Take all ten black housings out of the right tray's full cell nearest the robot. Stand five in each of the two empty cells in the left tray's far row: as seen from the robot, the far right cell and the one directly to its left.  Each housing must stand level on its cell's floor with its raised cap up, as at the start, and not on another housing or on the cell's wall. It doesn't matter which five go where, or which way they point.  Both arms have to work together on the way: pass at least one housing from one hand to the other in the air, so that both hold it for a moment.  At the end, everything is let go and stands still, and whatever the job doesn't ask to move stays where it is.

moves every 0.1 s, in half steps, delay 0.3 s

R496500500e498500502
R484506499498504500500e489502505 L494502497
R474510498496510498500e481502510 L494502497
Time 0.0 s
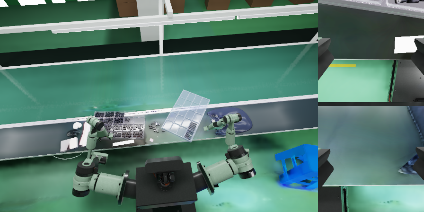C556 R602825406495597525600503509078e626807347 L378824384502600499599499511076e366799340

R462510499496516498500e474500516
R454510498496520498500e468500519
R448510497496522496500e462500523
R442510497499524492500e455498526
R440506499503526490500e453496528
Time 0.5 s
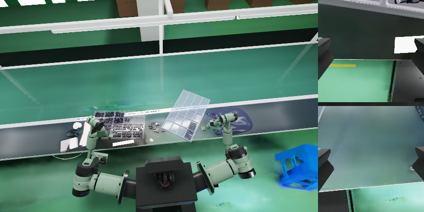C556 R597826406499597524600502498077e623807349 L378824384502600499599499511076e366799340

R442502499505528490500e451494528
R444498501509530491500e451492528
R444494501513530489500e451490528
R449490503517530490500e453488528
R453488506519528490500e455488526
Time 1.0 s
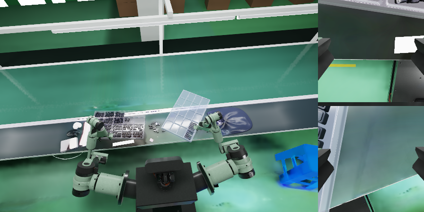C556 R583828406512596524596495471077e612806356 L378824384502600499599499511076e366799340

R459486504519524492500e458488524
R463482505521522494500e464488521
R469482507521520494500e468488519
R475486506518514496500e474490516
R482490504514510497500e481492510
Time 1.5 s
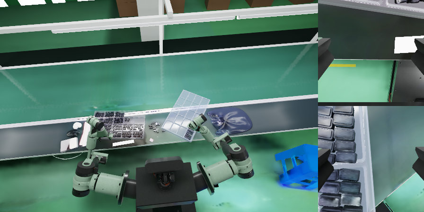C556 R572825406527590534583496444077e601803363 L378824384502600499599499511076e366799340

R488494503508506499500e488496505
R492498501e494498501
R496500500
hold
hold
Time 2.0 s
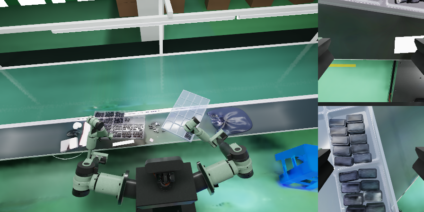C556 R568822407534585541576501435077e596801366 L378824384502600499599499511076e366799340

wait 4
R500502500500500500495 L500488500500500500495
R500502500500500500495 L500476498500500500495
R498502500500500500491 L502474500500500500495
R498502502500500500491 L502476502500500500491e475480512
R500502500500500500491 L500480502500500500491e463478509
R500502500500500500491 L496482500500502500491
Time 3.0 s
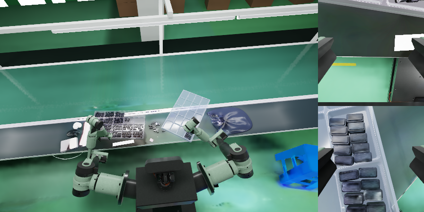C556 R567822407534585541576501435072e596801366 L378821384501600498599499511071e366798341

R500500500500500500491 L500482500500500500491
R500500500500500500491 L500484500500500500491
R500502500500500500491 L500486500500500500491e462478503
R500502500500500500491 L500488500500500500491e450474499
R500500500500500500491e491506489 L498490500500502500491
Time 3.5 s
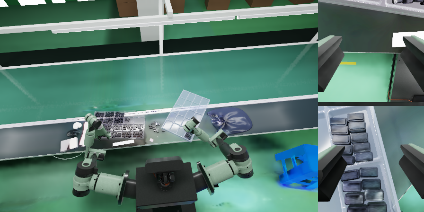C556 R567822407534585541576501435054e596801366 L378816384501600498599499512056e362794344

R500502502498500498494e489508489 L500494500502548500491
R498508500 L500498500502594498500e423458487
R498508500 L496500500500604498500e411448484
R498506500 L494500497500604500500
R498506502500502500500 L498500500502604500500
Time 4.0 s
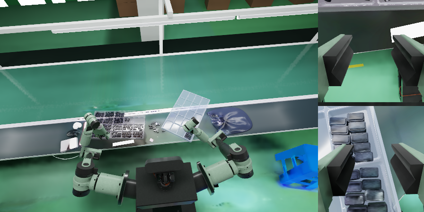C556 R567823408535585541576500435039e595801365 L379814384502600499599498485041e354789345

R498506502 L500500500502600498500
R500504500 L498500500500556500500
R500504500 L498500500500550500500
R498504502498500498500 L500500500502574498500
R500504502e487506487 L498500500502566498500
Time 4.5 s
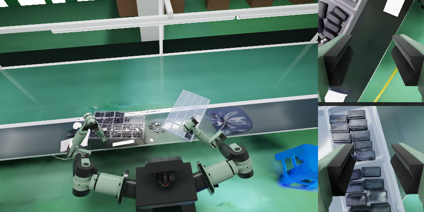C556 R566824408535585540575500434039e594802364 L378814384502600499549498413041e339779342

R498504500e487510485 L500498500500564500500
R498506498 L500498500500572500500
R498504500 L500500500502566498500
R500504502500502500500 L498500500502568498500
R500504502 L498500500500572500500
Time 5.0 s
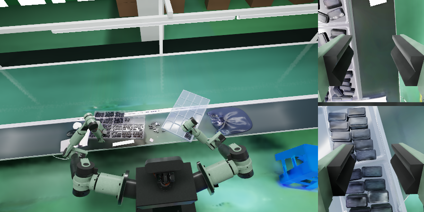C556 R566825408536585539575499434039e593803362 L378814384501600499485499401041e335775341

R500504500 L500500500500568500500
R500504500 L500500500502568498500
R500504500498500498500e487508485 L500500500502572498500
R498504500e485508485 L500500500500568500500
R498504500 L500498500500536500500
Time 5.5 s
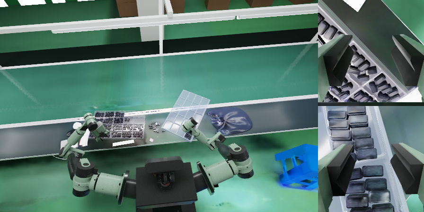C556 R566826408536585539575499433039e592804361 L378814384501600499427500432041e331771341

L500498500500506500500
Le506508501
hold
hold
hold
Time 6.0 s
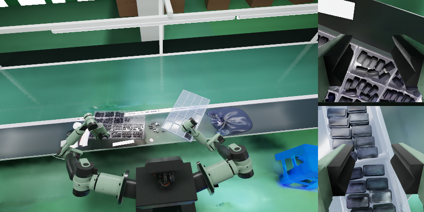C556 R565827408537585539574498433039e591804360 L378814384501600499407501463041e329769340

hold
R500502500
R500504498
hold
R500504500
R500504500
R500504500e493508485
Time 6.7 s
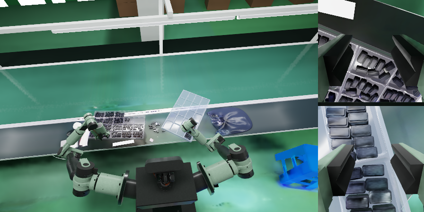C556 R566827408537585538574498433039e591805359 L378813384502600499407501463041e330769341

R500504498e492508483
R498506498
hold
R500502500
R500504500
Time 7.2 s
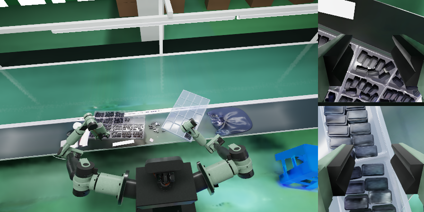C556 R565828408537585538574498433039e590806357 L378814384501600499407501463041e330769341

R500506500
Re493508483
R500502500e492508483
R498504498
R500506498
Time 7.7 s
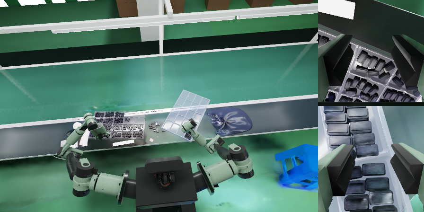C556 R565829408537585538574498433039e590806356 L378813384501600499407501463041e330769341

R500506500
R500506500
R500506500
R500506500
R500500500
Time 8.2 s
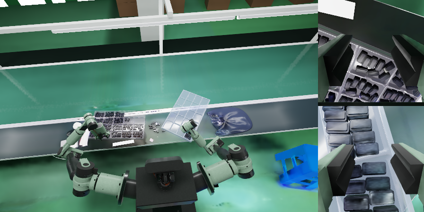C556 R565830408537585538574498433039e589807354 L378813384501600499407501463041e330769341

R500500500
R500500498
R500498498
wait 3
R498500498
R496500496
R497500494
R495500491
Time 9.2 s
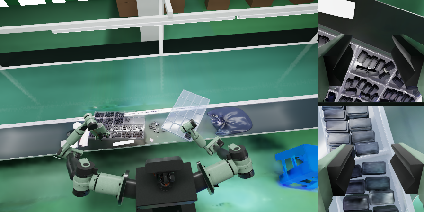C556 R565830408537585539574499433039e589808354 L378813384501600499407501463041e330769341

R496502496500498500495
R498502500500498500495e493506485
R500502500500500500491e491506485
R498502498500502500491
R498500500500502500491
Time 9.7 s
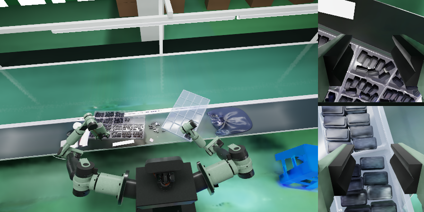C556 R565831407537585539575498434036e588808353 L378813384501600499407501463041e330769341

R498500500502500502491
R488500495500498502491
R496498498500500500495
R500492500500500500495
R500486500500500500495
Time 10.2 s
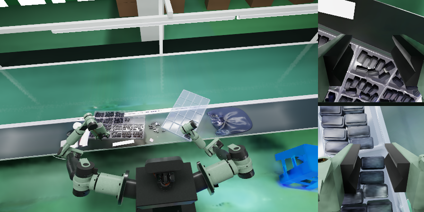C556 R565830407537585539575498434026e587808352 L378813384501600499407501463041e330769341

R498460500500500500506
R498438500
R498458502
R500488502
hold
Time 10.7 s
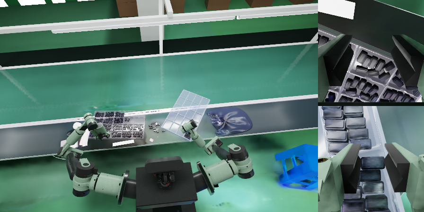C556 R564825406537585538575497434026e586807354 L378813384501600499407501463041e330769341

hold
L515504507500504498500e507502507
L562516528499514492500e529508529
L624528550499526484500e561512556
L683532567500538478500e593510581
L730532575502548476500e624502598
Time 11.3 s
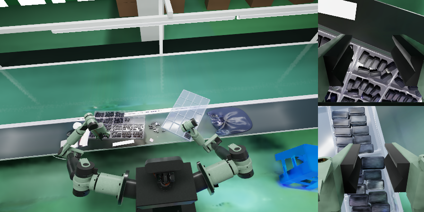C556 R564821406536585539575498434026e584804358 L381814385503600499406502466041e333770343

L764526574508556477500e651488606
L785518566514560481500e673470604
L790510557519562488500e690450594
L781502546527562492500e696432574
L760494538532560497500e690422550
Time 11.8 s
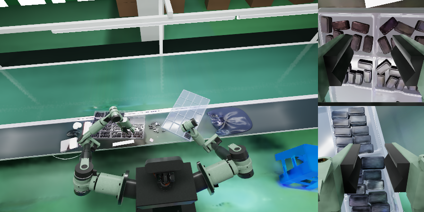C556 R564821406536585539575498434026e584804358 L437823403520598496402521507041e362769364

L730486533536556499500e680420527
L696480530538548501500e658424506
L658476525536540503500e631434494
L617476519530530505500e598450487
L567484512518518502500e557470489
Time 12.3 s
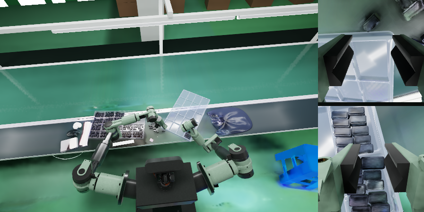C556 R564821406536585539575498434026e584804358 L503823414526596510423514562041e408753379

L524494504508506501500e518488496
hold
hold
hold
hold
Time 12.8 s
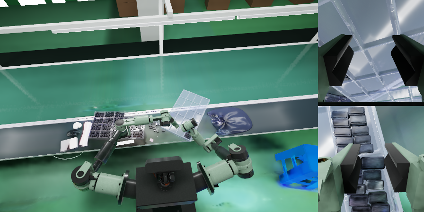C556 R564821406536585539575498434026e584804358 L525819417527594522436500577041e428743377

R495500506e498496504
R488502521496502504500e491488515
R476506540489506507500e483478529
R463508553485508513500e476466540
R451508558482510516500e474458548
R442506559480510520500e471452552
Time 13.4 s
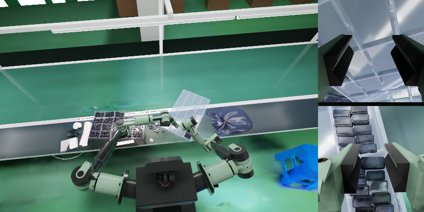C556 R562822409536586535574497433026e583803360 L525819417527594523436500577041e428743377

R435504554478510524500e471446552
R430500544476510526500e472444548
R429496534478510526500e474446544
R434492524480510524500e479452536
R448490515484506519500e484462527
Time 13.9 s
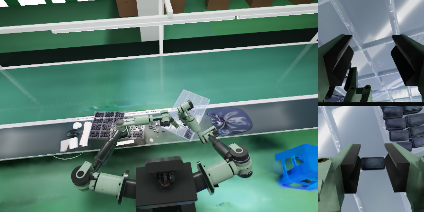C556 R548825423522596515568496427025e576792371 L525819417527594523436500577041e428743377

R467492509491504511500e489478515
R488496505e495492506
hold
hold
hold
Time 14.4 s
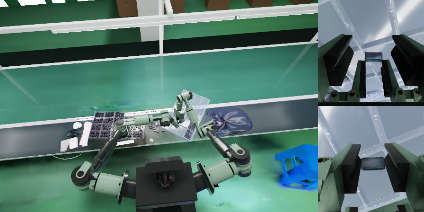C556 R536823427506600501564497423025e572782379 L524819417527594523436500577041e428743377

hold
R495490489
R490480477
R484476476
R478478480
R481484486
R487488491
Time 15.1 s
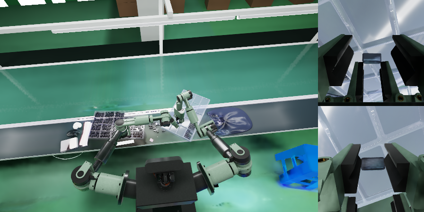C556 R535821426506600501563497423025e571782379 L524819417527594523436500577041e428743377

R493492493
R496496498
hold
hold
hold
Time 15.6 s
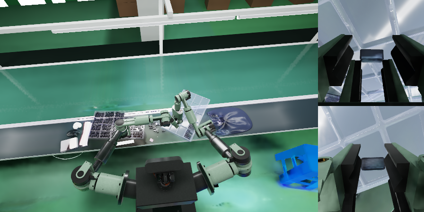C556 R531817422506600500563497423025e568780378 L524819417527594523436500577041e428743377

hold
hold
R498500498
hold
R498498498
R498498500
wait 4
